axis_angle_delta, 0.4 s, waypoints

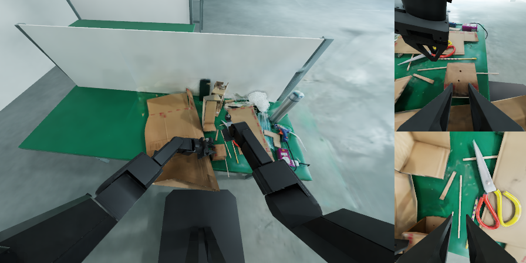R 546 -151 75, 26 7 -96, 23 -97 -1, 26. L 461 -62 83, 9 -86 -51, -99 -10 -1, 29. Base. Camera 219 26 701, 50 0 -86, 0 -100 0

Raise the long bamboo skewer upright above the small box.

right position: 0.0 0.1 -1.1; rotation: -0.21 0.96 -0.16 2.9; gripper: 2.7
left position: 0.0 0.0 0.0; rotation: -0.98 0.10 0.17 0.1
